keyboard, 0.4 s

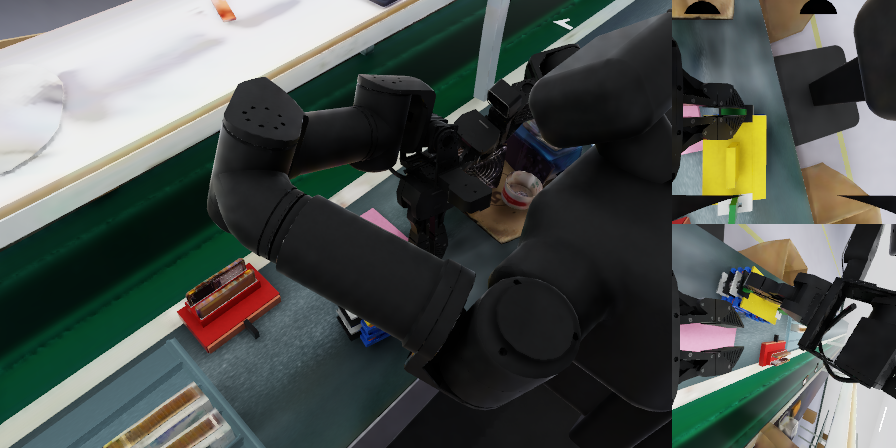R 149 691 662, -74 44 -51, -63 -21 75, 29. L 162 743 537, 11 97 -22, -88 0 -48, 9. Camera 862, 0 77 64, 100 0 0

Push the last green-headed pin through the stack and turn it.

L> f1 q16 x9
